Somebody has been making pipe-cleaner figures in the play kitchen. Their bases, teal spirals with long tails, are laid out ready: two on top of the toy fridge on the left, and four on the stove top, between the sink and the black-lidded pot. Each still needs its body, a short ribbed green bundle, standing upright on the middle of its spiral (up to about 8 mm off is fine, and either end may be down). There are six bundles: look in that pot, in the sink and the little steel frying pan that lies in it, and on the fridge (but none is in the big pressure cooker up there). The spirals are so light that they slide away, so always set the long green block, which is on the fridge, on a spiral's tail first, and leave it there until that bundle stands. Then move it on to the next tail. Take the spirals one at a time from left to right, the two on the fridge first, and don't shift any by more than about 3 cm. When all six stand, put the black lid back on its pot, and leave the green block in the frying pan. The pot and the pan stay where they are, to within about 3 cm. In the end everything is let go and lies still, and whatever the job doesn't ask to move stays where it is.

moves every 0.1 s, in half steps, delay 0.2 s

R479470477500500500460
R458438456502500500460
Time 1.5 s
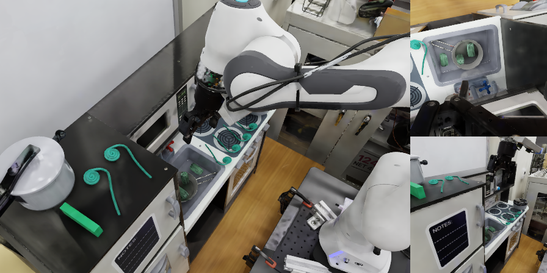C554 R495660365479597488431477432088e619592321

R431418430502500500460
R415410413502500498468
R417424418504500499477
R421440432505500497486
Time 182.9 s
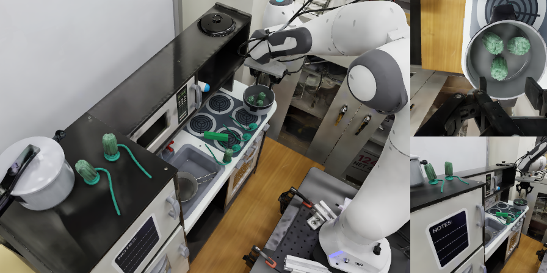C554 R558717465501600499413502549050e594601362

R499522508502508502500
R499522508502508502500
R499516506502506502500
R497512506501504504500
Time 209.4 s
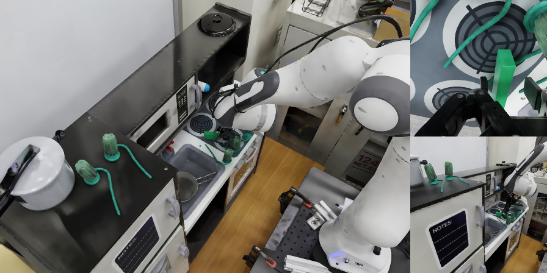C554 R511737421465594507479500402048e586599350

R502496498
R503496496
R503496496
R503496496
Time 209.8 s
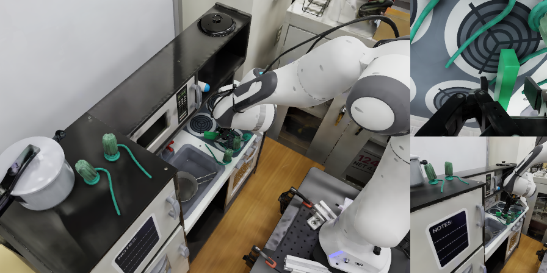C554 R511737421465593508479500402048e585599351

R503496496
R503496496
R503496496
R503496496
R503496496
R503496496
R503498496
R505500495
R505500495
R503500496
hold
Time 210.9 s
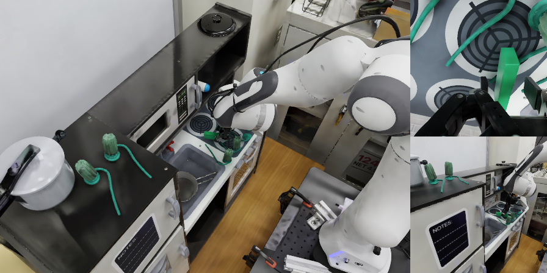C554 R511737421465593508479500402048e585599351

hold
hold
hold
R500502498500500500460
R500502498500500500460
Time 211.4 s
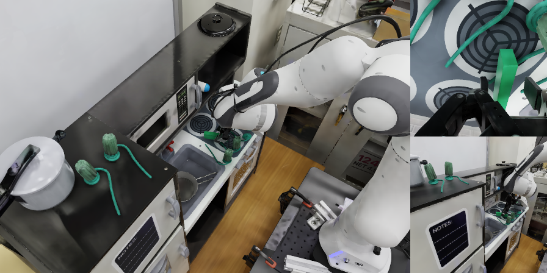C554 R511737421465593508479500402048e586599350

R500500500500500500460
R500500500500500500464
R500500502500500500474
R500500502500500500483
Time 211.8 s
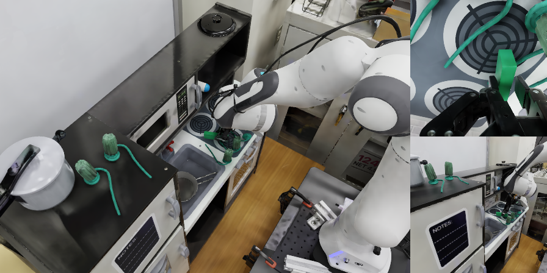C554 R511737421465593508479500402018e586599350

R500500502500500500485
R500500502500500500485
R500500502500500500485
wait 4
R500482502
R500464502
R523440519500498500490
R549422537498498500490
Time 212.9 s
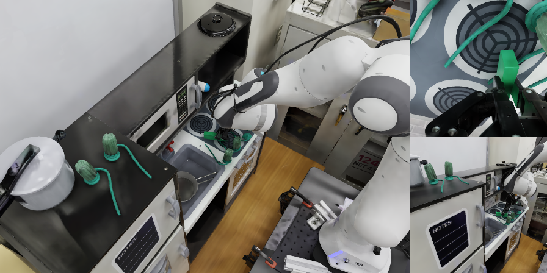C554 R511736421465593508480501402015e587598350

R562448547496498499490
R562478547
R549508537496498499490
R534524529498494498490
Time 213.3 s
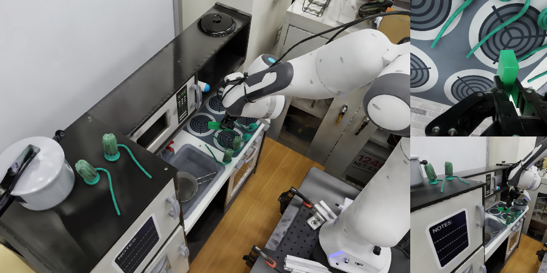C554 R518727428464593508481501402015e592596348

R516534518
R503538510
R495538507
R491534509
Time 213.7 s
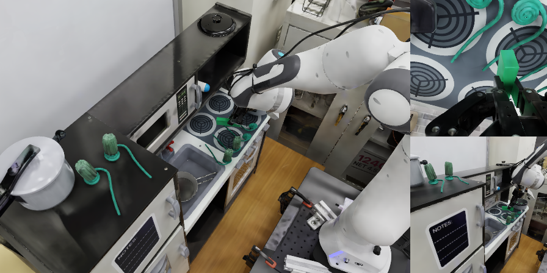C554 R524729431465593507483500402015e593596349

R488530510
R486528512
R488528514
R488528516
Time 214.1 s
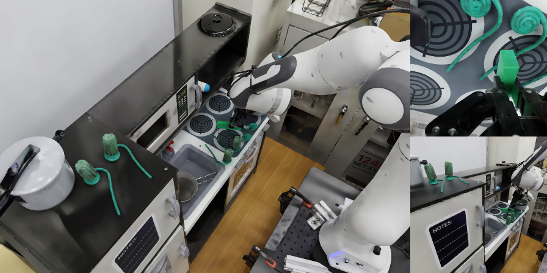C554 R524732430465593505483499401015e592597351

R490522517
R490518517
R490514517
R490512517
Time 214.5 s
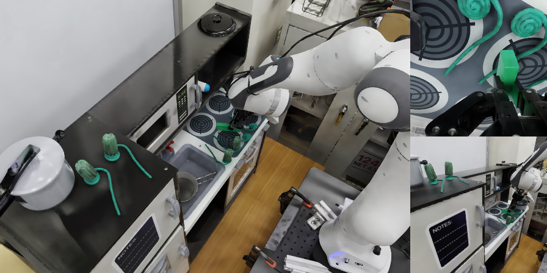C554 R524735430465594505484499401015e590598352

R490510517
R490510517
R492510513
R495510509
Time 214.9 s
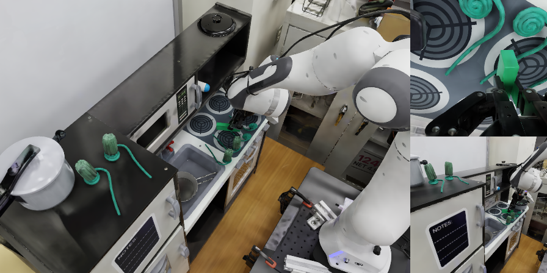C554 R523735431465593505483499401015e590598353

R497506506
hold
hold
R500496498
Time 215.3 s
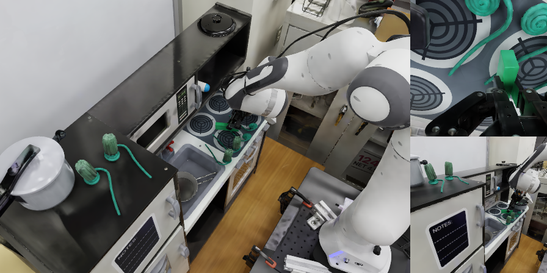C554 R523737432465594506483500401015e588599354

R500496498
R503496496
R503496496
R503496496
R503496496
R503496496
R503496496
R503496496
R503496496
R503498496
R503500496
R503500494
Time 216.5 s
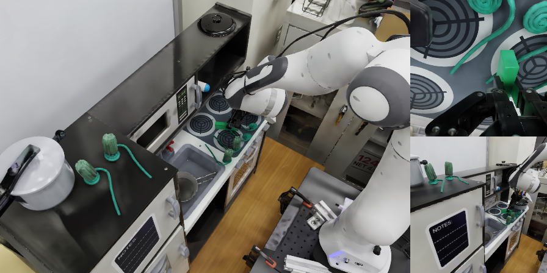C554 R522736433465593506483500401015e588599354

R503502494
R503500496
hold
hold
hold
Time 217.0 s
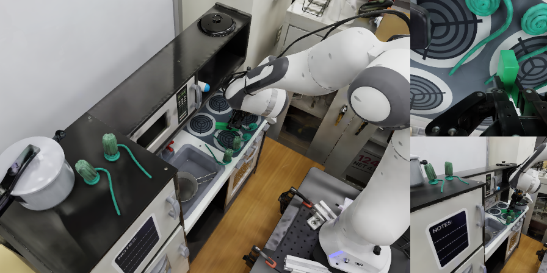C554 R523736432465593506483500401015e588599354

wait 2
R500502500500500500517
R500502500500500500517
R498502500500500500517
R498500500500500500509
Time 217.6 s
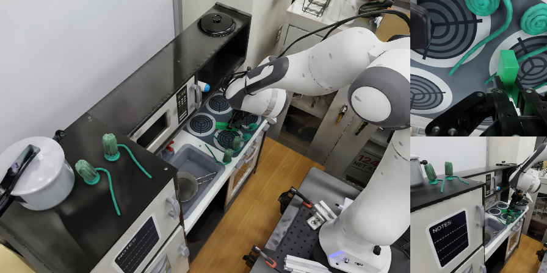C554 R523736432465593506483500401022e589599354

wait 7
R500490502
R500480502
R500464500
R502450500
